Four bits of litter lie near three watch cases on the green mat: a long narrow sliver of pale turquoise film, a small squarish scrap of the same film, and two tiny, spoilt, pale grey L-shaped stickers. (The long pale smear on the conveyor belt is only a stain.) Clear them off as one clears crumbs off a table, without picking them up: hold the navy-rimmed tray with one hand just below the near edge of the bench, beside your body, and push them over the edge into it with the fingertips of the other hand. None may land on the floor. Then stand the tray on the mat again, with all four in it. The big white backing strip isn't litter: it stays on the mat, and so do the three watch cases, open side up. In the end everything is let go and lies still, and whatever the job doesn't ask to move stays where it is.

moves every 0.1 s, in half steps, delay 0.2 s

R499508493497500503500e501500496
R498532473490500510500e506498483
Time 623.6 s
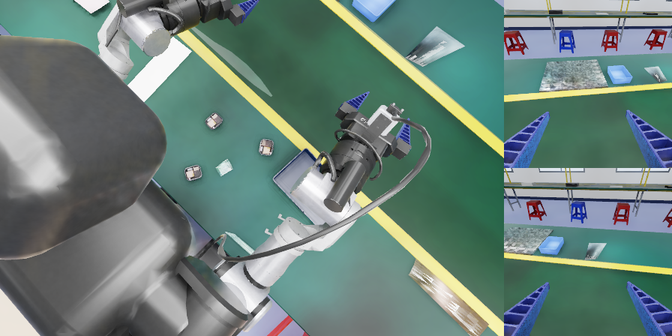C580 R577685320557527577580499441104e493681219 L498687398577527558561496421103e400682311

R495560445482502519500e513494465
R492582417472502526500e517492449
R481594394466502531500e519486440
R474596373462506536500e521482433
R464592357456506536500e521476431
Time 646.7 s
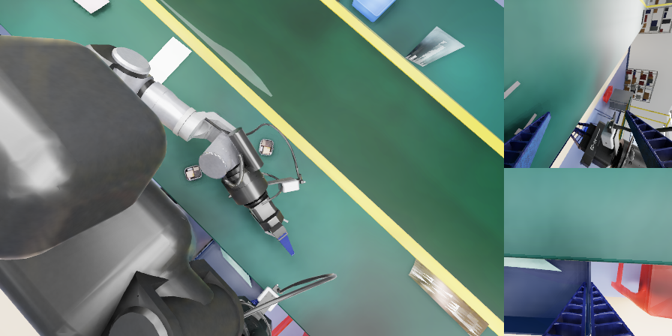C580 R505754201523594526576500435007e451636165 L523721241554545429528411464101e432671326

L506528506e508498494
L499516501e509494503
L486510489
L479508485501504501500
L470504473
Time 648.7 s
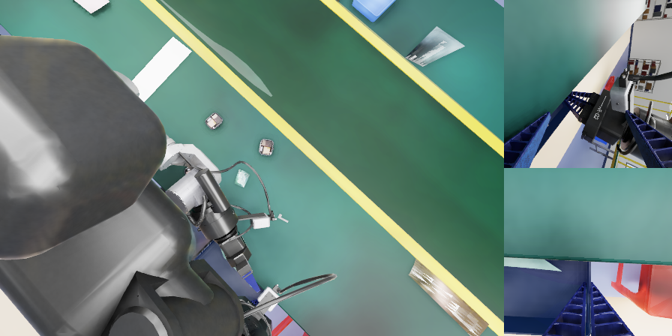C580 R505754201523594526576500435007e451636165 L501725218548545425524411462101e423678318

L484500490501506501500e516492510
L491492494e507494507
L496486499
L499490504
L504490510
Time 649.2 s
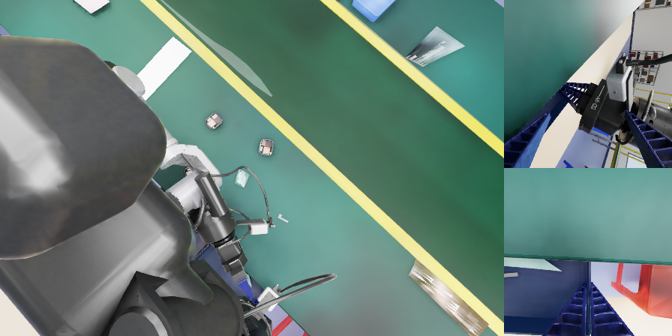C580 R505754201523594526576500435007e451636165 L498724216544546422523411460101e426676320

L504490507
L504490507
L503492506
L501496504
hold
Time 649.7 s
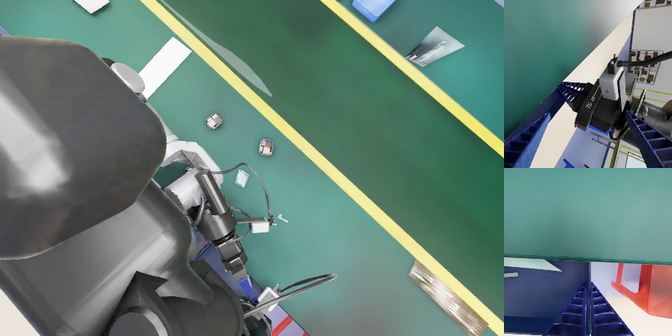C580 R505754201523594526576500435007e451636165 L499721217543546422523411460101e426675321

hold
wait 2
L521502524500496500500
L543502545500492500500
L537502539501492499500
L536500535501492499500
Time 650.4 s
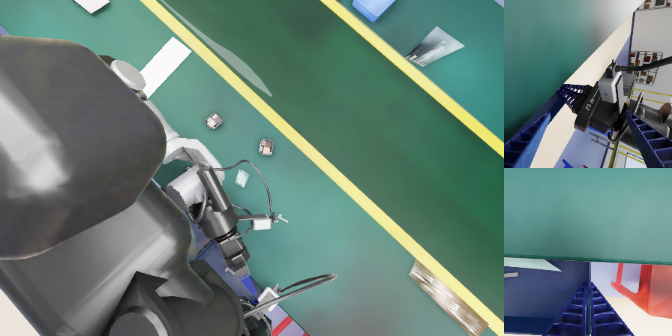C580 R505754201523594526576500435007e451636165 L501720220545546423524411461101e427675323

L544500544500490500500
L550502552501490499500
L548502551501490499500
L551500551500488500500
L551500551500488500500
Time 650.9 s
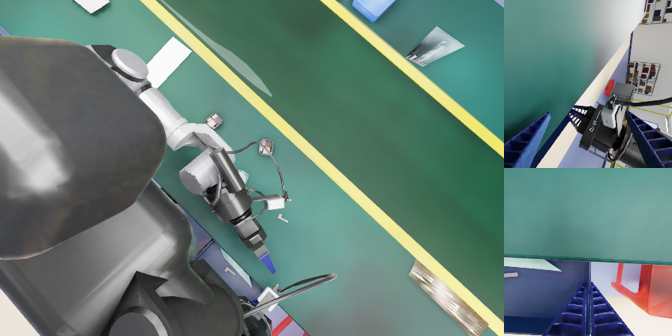C580 R505754201523594526576500435007e451636165 L512721231551546427527411463101e430671327

L550502552501490499500
L551502553501490499500
L550502552500488500500
L544502546500490500500
L536502538501492499500
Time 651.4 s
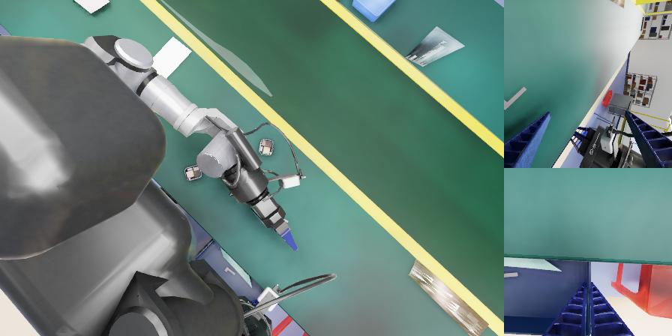C580 R505754201523594526576500435007e451636165 L525721244558546432530411465101e434668330

L533500529501494499500
L524498521500496500500
L520500520500496500500
L510502510
L506508503
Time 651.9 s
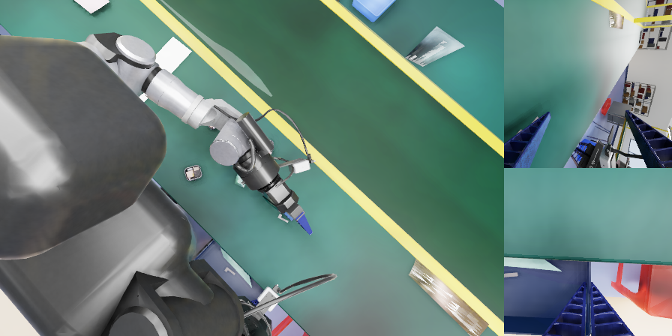C580 R505754201523594526576500435007e451636165 L533721253562546436532411467101e437666330

L504512501
L504514504
L504514504
L503514503
L503512503e506498497
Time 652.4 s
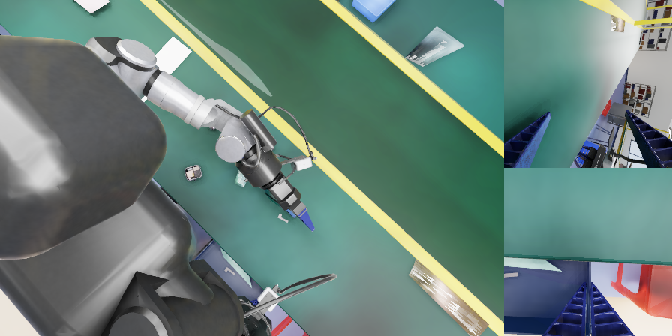C580 R505754201523594526576500435007e451636165 L534723254562546436531411467101e437667328

L501506501e507496501
L499506499
L496506499
L497506497
L496504496
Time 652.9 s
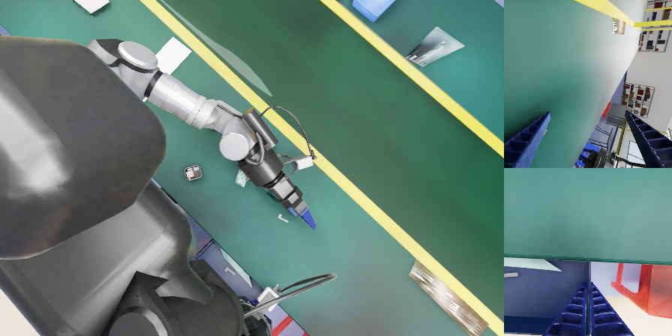C580 R505754201523594526576500435007e451636165 L535724255563545436532411468101e437667328

L496504496
L497504497
hold
hold
hold
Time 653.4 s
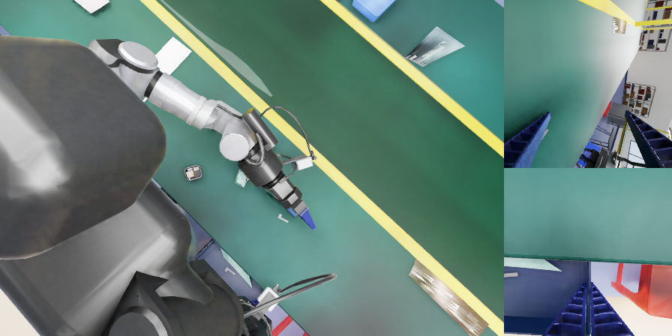C580 R505754201523594526576500435007e451636165 L535725255562546436532411467101e437667327

L493504490
L486506480500502500500
L476504470500506500500
L472502466500510500500
L469502463500510500500
L469502463500510500500
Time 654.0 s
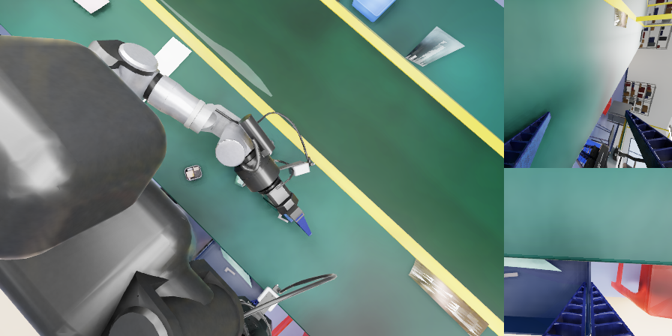C580 R505754201523594526576500435007e451636165 L532725250560546435531411466101e437668327

L464502462500510500500
L463502461500510500500
L462502462500506500500
L463502466500504500500
L463502466
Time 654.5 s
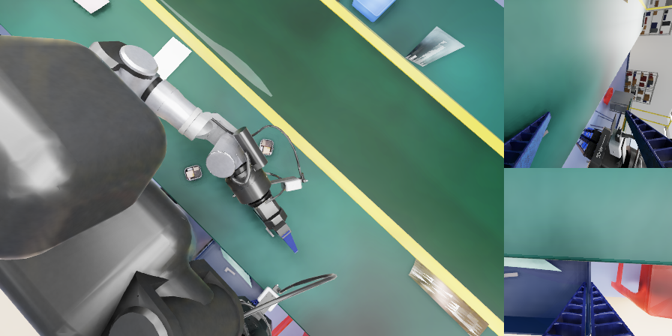C580 R505754201523594526576500435007e451636165 L524725240555545430528411465101e436668327

L464502468e490506499
L462502465
L462502465
L463502466
L463502466
